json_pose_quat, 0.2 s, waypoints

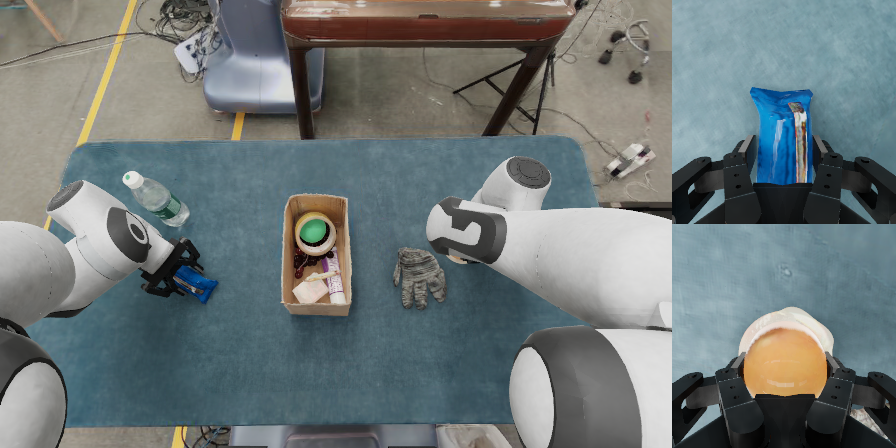R 555 -332 23, 0 0 -100, -100 -3 0, 60. L 463 312 24, -18 -29 -94, -86 50 1, 48. Camera 247 -32 857, 39 1 -92, 0 -100 -1
{"right": {"position": [0.555, -0.332, 0.023], "rotation": [0.001, -0.719, 0.695, 0.000], "gripper": 0.060}, "left": {"position": [0.463, 0.312, 0.024], "rotation": [0.153, 0.490, -0.854, 0.084], "gripper": 0.048}}

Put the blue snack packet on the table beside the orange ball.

{"right": {"position": [0.555, -0.334, 0.046], "rotation": [0.000, -0.718, 0.696, -0.002], "gripper": 0.020}, "left": {"position": [0.463, 0.313, 0.050], "rotation": [0.152, 0.490, -0.854, 0.084], "gripper": 0.049}}
